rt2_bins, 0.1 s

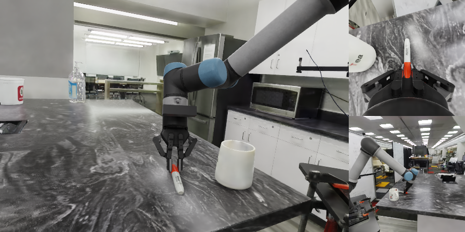R 591 -13 25, -17 39 -90, 91 40 0, 17. Camera 464 529 283, 24 -95 -20, -96 -27 8

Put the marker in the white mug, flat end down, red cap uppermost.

0 127 128 142 115 122 128 255
